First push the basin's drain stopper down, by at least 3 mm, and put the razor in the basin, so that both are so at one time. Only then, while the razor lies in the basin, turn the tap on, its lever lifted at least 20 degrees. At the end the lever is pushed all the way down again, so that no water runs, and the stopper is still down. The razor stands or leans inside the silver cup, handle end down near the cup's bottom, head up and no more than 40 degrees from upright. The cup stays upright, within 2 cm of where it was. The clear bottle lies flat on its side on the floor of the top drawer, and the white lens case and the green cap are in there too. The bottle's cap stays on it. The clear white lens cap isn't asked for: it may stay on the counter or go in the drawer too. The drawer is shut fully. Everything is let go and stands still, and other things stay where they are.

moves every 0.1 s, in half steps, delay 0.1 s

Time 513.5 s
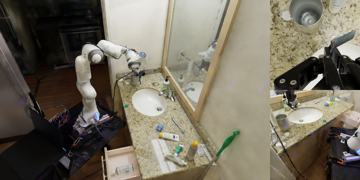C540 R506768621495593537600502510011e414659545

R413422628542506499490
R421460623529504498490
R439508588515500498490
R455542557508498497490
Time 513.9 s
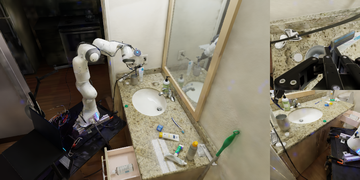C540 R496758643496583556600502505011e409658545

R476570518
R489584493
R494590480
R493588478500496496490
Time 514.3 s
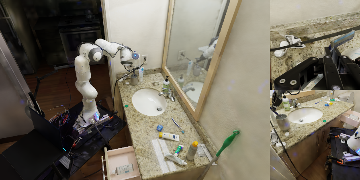C540 R493768647496581558600502504011e412659549

R493574481500496496490
R492562484501494494490
R490542488501494494490
R489528490502494496490
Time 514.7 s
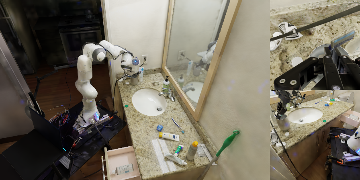C540 R493782645496582557600502503011e417662554

R489510493502496496490
R490496495502496496490
R489488497501496494490
R489484497501494494490
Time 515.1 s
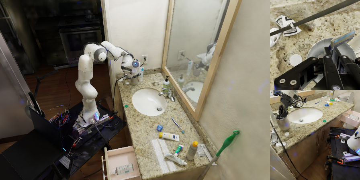C540 R493786644496582557600502503011e419663555

R489484497502494496490
R489484497502494496490
R488484496
R488486496
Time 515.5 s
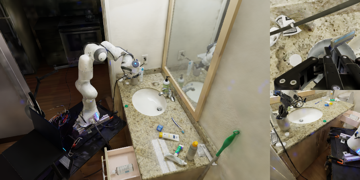C540 R493786644496582557600501505011e418663555

R490488495
R491492496
R493496497
R494500499
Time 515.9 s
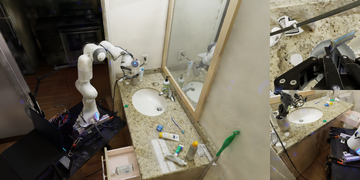C540 R492784644497581558600500506011e417662554

hold
hold
hold
hold
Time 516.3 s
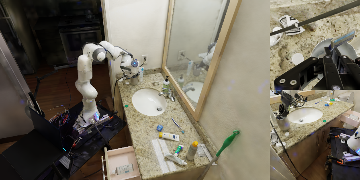C540 R492784643496581558600500506011e417662554

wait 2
R504500502
R504500502
R504500502
R504500502
R504500502
R504500502
R504500502
R504500502500502500514
R504502502500502500511
R503502501500502500511
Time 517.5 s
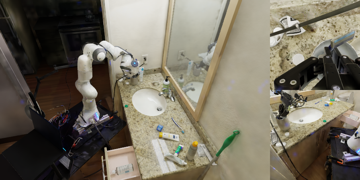C540 R491784643496581558600500506016e417662554

hold
hold
hold
hold
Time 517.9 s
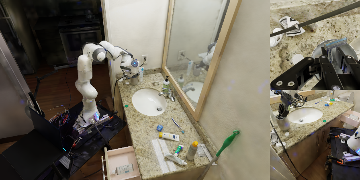C540 R492784644496581558600500506022e417662553

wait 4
R505472485
R507442470
R483414461503492501522
R452392454505484504522
R391428465510468508519
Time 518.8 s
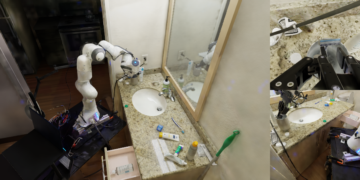C540 R493778642496581559600499507030e415661551

R339474474514454510509
R317538480517446508500
R320582488521442508500
R345600491523446507500
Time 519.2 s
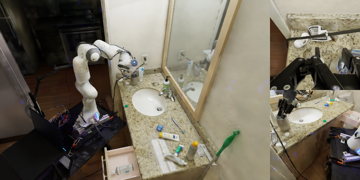C540 R474774641479575563596503528044e409658546

R373602493522452505500
R408584496519462504500
R429566500517470504500
R453538501513480501500
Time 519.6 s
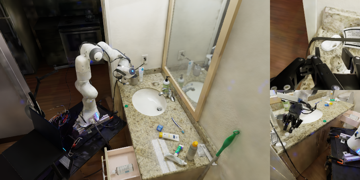C540 R456789641463567564587502549044e413660550

R472516501507488500500
R484500501504494500500
R489490502504496500500
R489490502
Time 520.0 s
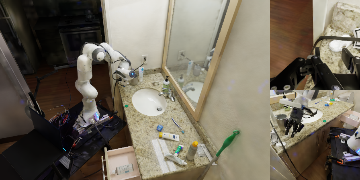C540 R453793641459566564585501553044e416661553

R490490499
R492492498
R495492496
R498492497
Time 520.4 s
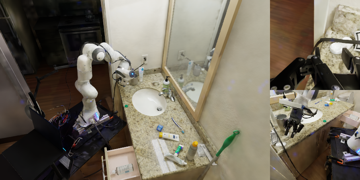C540 R452793641458565564584500555044e416661553

R500494496
R498496494
R497498495
R495500496
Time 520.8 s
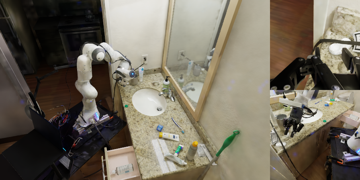C540 R452792641458564564584500555044e416661553

R495502496
R496502498
hold
hold
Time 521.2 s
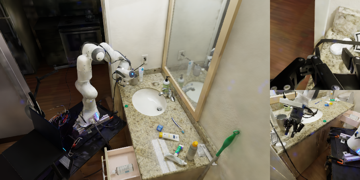C540 R452792641458564564584500555044e415661553

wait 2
R510518515
R519536533
R523552547
R526568560
R520570558
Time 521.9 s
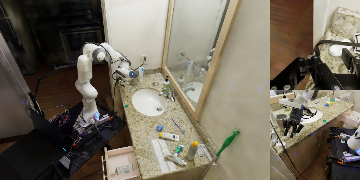C540 R452794643458563565584500555044e417662554

R514566555
R508556547
R506546539
R506536532
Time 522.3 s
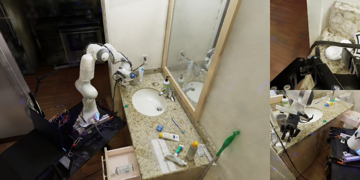C540 R452800649457563565584500555044e422666560

R508532528
R509526522
R510524520
R511522517
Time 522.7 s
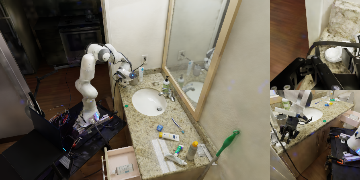C540 R451802650457563565584500555044e423667562

R511522517
R511522517
R510520515
R506516510
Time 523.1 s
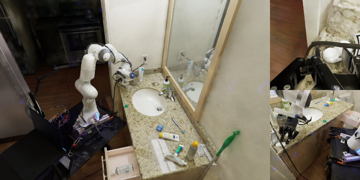C540 R452803652458564564584500555044e424668563

R505508504
R504502500
R502498496
R501496494
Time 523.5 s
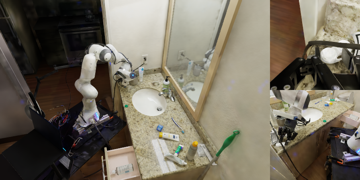C540 R452805653458564564584500555044e425669565

R500496496
R500496496
R498496497
R498496497
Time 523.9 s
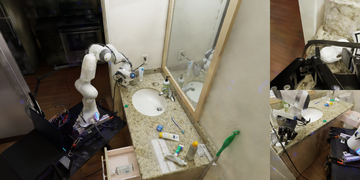C540 R453805653458565564584500555044e425669564

R496496498
R496496498
R496496498
R496496498
R496496498
R496496498
R496496498
R496496498
R498498497
R498498497
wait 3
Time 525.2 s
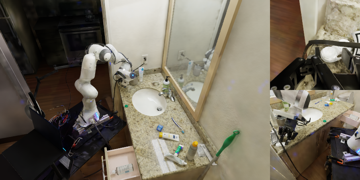C540 R453805653458565564584500555044e424669564

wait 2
R498500501
R496500500
R496500500500500500460
R498500501500500500460
R498500501500500500460
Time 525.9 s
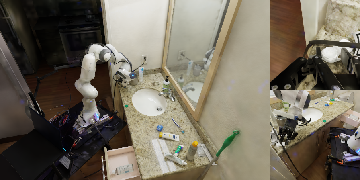C540 R452805653458565564584500555036e424669564

R499500503500500500470
R500500500500500500476
R500500500500500500476
R500500500500500500476
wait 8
R503494479
R506490456
R506482423
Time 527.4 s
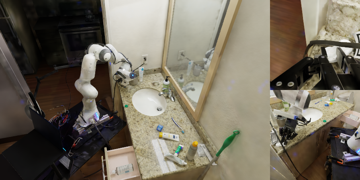C540 R452804652458565564584500555024e424668563

R503474396
R503462396
R501454405
R498462437
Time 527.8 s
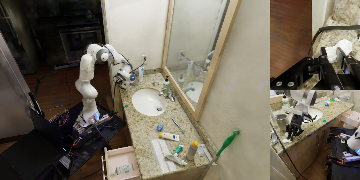C540 R454802640459564564584500554024e422665558

R497474464
R494486483
R495496492
R498500494
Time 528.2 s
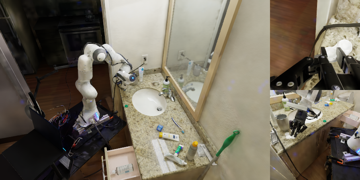C540 R453798634459564565584499554024e418662553

R498500494
R500500496
hold
R503498498
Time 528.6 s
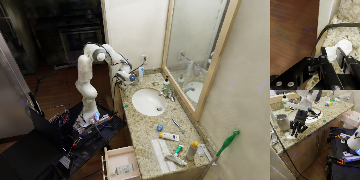C540 R453798634458564564583499555024e418662553

R504498500
hold
R502498503
R500498504
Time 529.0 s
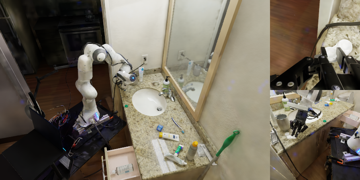C540 R453798633458564564584500555024e418662553

R500498504
R500498504
hold
hold
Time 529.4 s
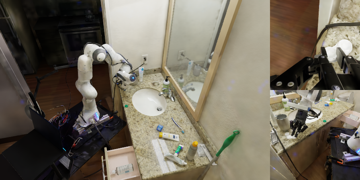C540 R453798633458564564584500555024e418662552

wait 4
R506478475497502499490
R512452452496506500490
R518434404494510499490
R516422364494516499490
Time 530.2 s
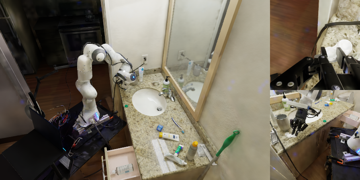C540 R454797632458565563584501555024e417662551

R508440325496518498490
R501460306497520499490
R494478298497520499490
R490488301497520499490
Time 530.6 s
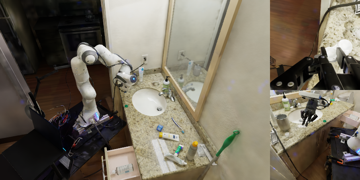C540 R460788606465569563588502547024e406657537

R491490305497520499490
R492490311498518497490
R497490315500518496490
R501492317500518496490
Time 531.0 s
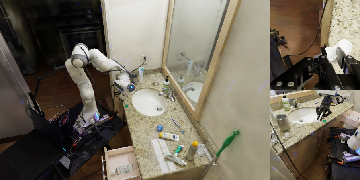C540 R462788574471572563593505537024e397655527

R504492318501516494490
R504496318501516494490
R510496317501514494490
R515496313498514494490
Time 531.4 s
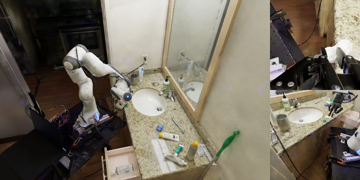C540 R462788544479575563596505527024e392656522

R520498310497512495490
R521504307498510497490
R521508305497510499490
R521512300497510499490
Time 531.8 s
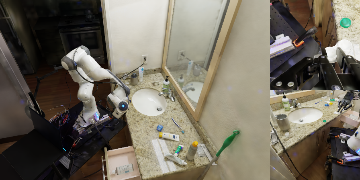C540 R464787519487577563598503517024e393656520

R520516296496508500490
R520518296496508500490
R522518295496508500490
R528518296496508498490
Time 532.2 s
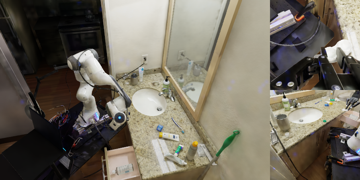C540 R466786486494579561600503506024e408659516

R531522298496508498490
R531526298496510498490
R533558319498510497490
R533586338498508497490
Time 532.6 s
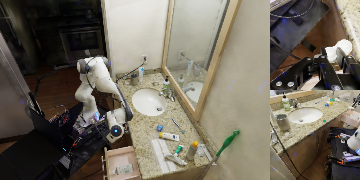C540 R468787457500581558600503497024e425666508

R533636375500506496490
R533674406500506496490
R529696437
R526704451500500496490
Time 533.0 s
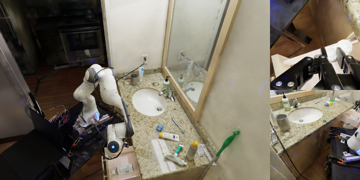C540 R470803439505582557599502488024e439680497

R521678466
R519650474498496494490
R517612478496496493490
R518584479495496492490
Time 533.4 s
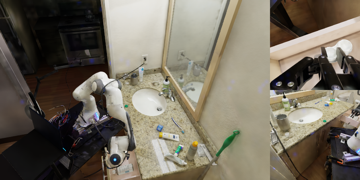C540 R471827436505581558599504486024e448695488

R517560482496494490490
R516546485496494490490
R515534486496496490490
R513528487496496490490
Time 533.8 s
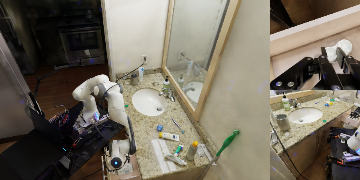C540 R471835436504581558599504487024e449701485

R511522488496496490520
R511520491496496490520
R511520491496496490520
R509520492497496492512
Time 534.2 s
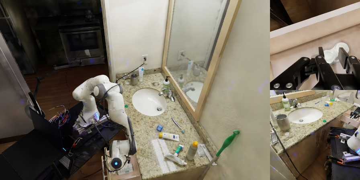C540 R472835435505581558599503487037e450702485

R506518494498496494500
R504514495
R502508496
R502502499
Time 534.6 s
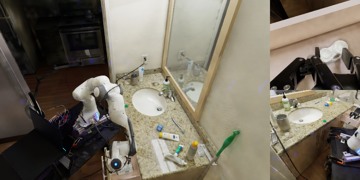C540 R473838434506582557599500488045e450703484

hold
hold
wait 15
R498464501
R498432501
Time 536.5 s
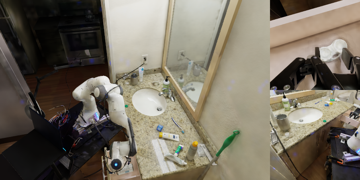C540 R473838434507582557599500489045e450703485

R497378507497498499500
R494336513496494500500
R496312535492482498500
R499304555487474494500
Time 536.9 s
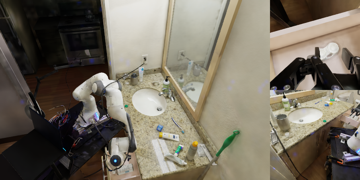C540 R474823432507583556600498491045e446694489

R499334593486464492500
R496366625485458491500
R493418662483452492500
R490458683483450492500
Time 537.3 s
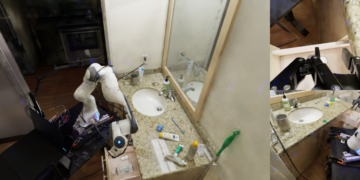C540 R476798443501586550599494509045e436675503

R488480699483448492500
R486488700483448492500
R487484697482450490500
R492480694482452490500
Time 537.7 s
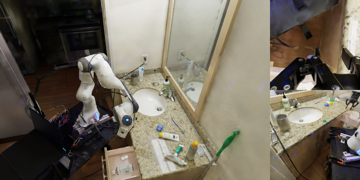C540 R475795472489590543592494537045e421662516

R494476690483452487500
R497476686483452487500
R499476683483454487500
R500478680483454487500
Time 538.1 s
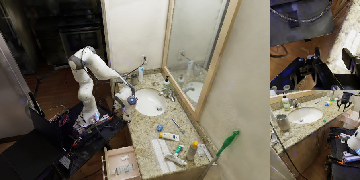C540 R475793503481593532578494562045e403657522

R501480674483454487500
R503482670482454490500
R504486649485460491500
R507488628486466492500
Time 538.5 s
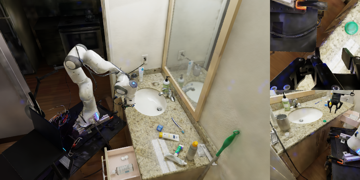C540 R475790532479596520559496580045e393655524

R508492592489474493500
R511494566490480495500
R512496535492488495500
R513496513496496498500
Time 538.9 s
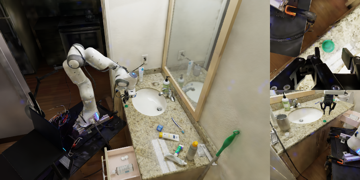C540 R474789549479597512546499589045e392655526

R513496499
R515496493
R515496493
R515496493
R515496493
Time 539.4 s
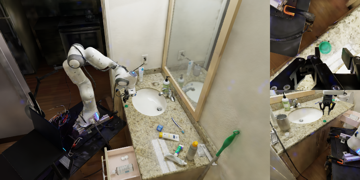C540 R474789550479597511544499590045e392655526

R511498495
R509498499
R506500501
hold
